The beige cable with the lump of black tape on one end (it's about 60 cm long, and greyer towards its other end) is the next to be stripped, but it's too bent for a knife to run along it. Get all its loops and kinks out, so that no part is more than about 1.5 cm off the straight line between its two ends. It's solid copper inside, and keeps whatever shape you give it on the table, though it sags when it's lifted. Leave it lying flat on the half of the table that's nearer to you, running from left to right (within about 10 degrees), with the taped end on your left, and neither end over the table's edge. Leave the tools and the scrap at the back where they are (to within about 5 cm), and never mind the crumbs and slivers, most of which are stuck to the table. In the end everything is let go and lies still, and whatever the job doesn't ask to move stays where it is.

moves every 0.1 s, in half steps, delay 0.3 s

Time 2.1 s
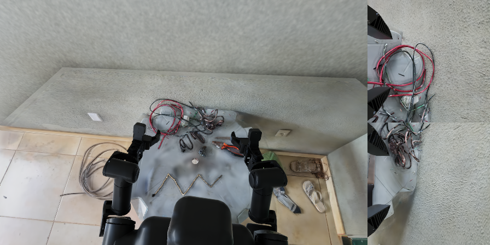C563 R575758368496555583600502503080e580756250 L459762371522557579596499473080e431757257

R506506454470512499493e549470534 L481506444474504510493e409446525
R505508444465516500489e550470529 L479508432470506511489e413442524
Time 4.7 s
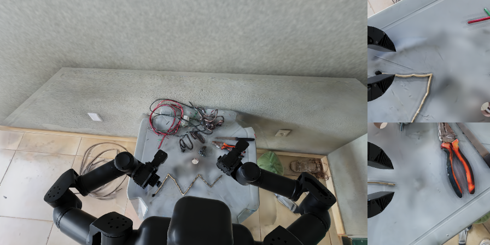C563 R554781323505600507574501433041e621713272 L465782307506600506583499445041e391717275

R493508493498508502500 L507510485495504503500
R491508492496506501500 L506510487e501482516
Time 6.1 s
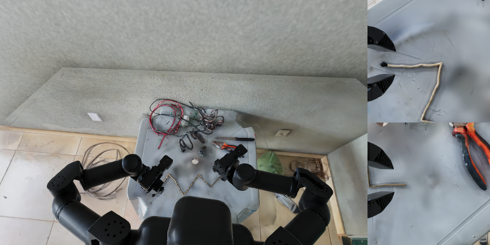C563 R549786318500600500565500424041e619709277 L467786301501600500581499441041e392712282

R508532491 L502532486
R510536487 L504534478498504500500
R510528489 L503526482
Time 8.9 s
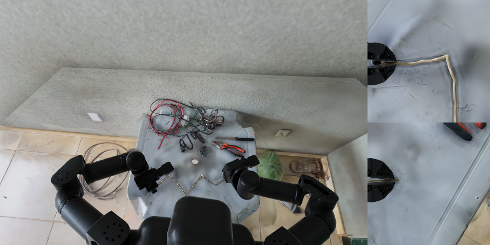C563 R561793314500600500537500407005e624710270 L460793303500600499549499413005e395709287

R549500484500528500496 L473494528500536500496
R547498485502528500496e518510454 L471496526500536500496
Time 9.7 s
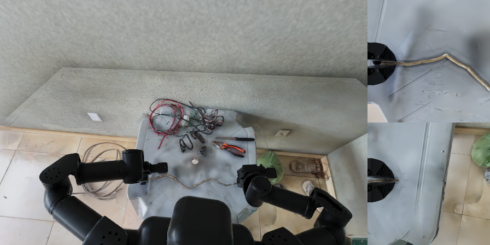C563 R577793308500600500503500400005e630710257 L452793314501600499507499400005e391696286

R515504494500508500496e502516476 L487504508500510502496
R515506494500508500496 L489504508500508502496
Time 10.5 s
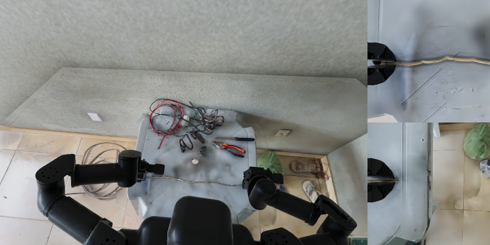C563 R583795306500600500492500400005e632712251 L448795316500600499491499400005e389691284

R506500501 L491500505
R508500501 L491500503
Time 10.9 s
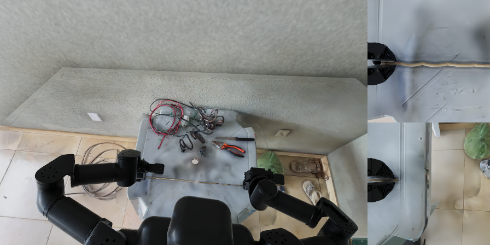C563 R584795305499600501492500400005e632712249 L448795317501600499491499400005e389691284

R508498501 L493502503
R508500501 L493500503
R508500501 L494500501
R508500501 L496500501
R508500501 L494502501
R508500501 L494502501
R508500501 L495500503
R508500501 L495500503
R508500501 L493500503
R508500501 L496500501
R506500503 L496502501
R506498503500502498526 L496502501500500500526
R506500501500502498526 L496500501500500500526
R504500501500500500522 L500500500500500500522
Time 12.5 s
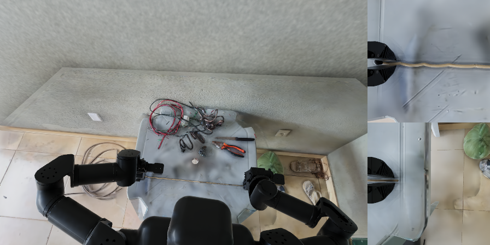C563 R584795305500600500492500400008e632713249 L447795317500600499491499400008e388691284

L506500499
L504500499
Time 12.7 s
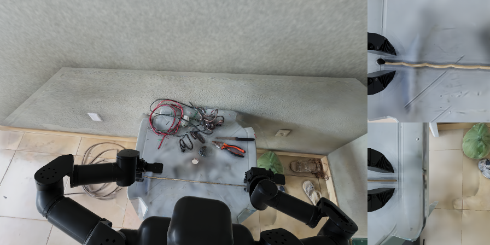C563 R585795305500600500491500400028e632712249 L446795318500600499492499400028e388691284

hold
R498474500500500500511 L502474500500500500511
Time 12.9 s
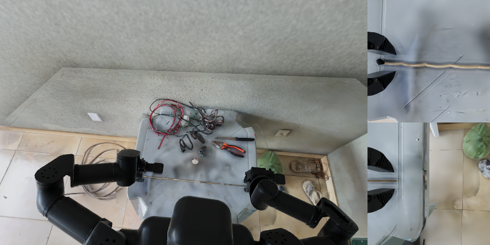C563 R585795306500600500491500400029e632712249 L446795318500600499492499400029e388691284

R498450500500500500511 L500450500500500500511
R499420506502500500509 L499422506502500498508
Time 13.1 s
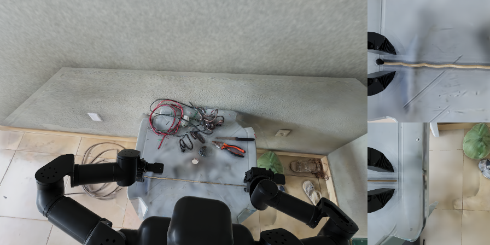C563 R585795306500600500491500400029e632712249 L446795318500600499491499400029e388691284

R499406504 L499406506
R499438506 L499440508
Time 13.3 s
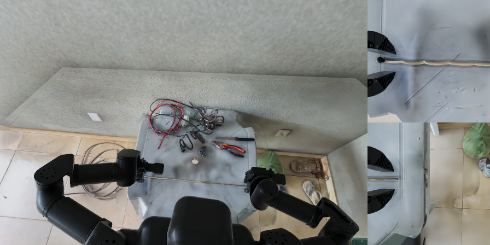C563 R584792305500600500491500400034e633711249 L447792317500600498491498400034e388689283

R499478506 L501480508
hold
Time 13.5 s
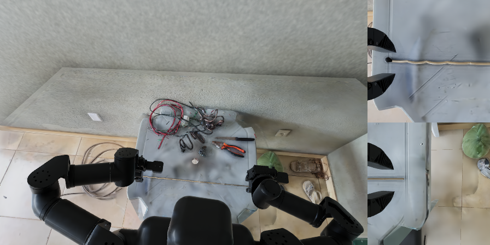C563 R584784305500600499491499400039e634708249 L447784317500600498491498400039e387687281

hold
hold
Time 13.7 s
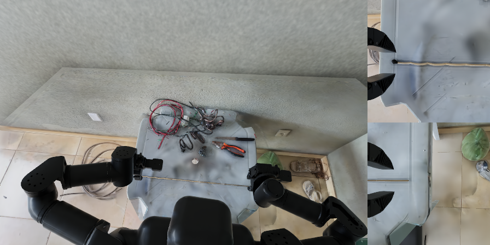C563 R584779305500600501491501400040e634706249 L447779318501600499491499400039e386684280

hold
hold
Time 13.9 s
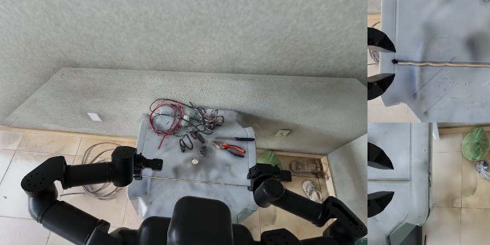C563 R584779305500600501491501400040e634706249 L447779318501600499491499400039e386684280

hold
hold
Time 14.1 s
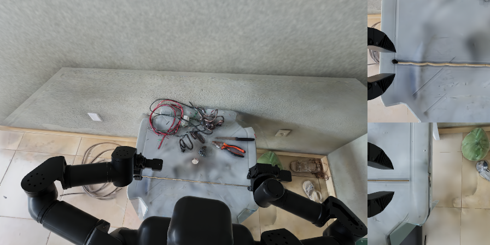C563 R584779305500600501491501400040e634706249 L447779318501600499491499400039e386684280

hold
hold
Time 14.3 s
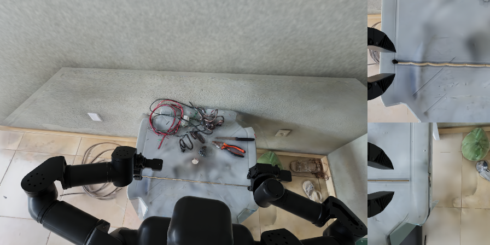C563 R584779305500600501491501400040e634706249 L447779318500600499491499400039e386684280

hold
hold
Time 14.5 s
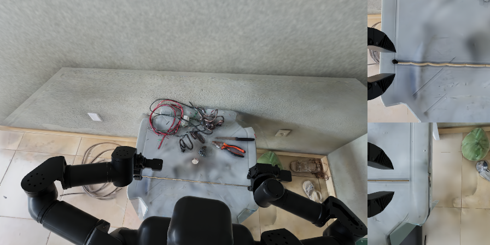C563 R584779305500600501491501400040e634706249 L447779318500600499491499400039e386684280

hold
hold
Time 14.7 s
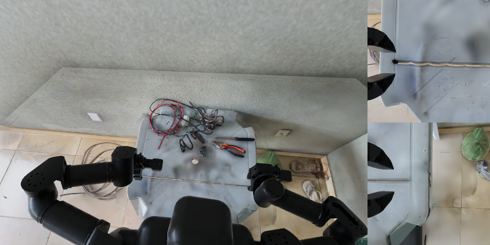C563 R584779305500600501491501400040e634706249 L447779318500600499491499400039e386684280

done
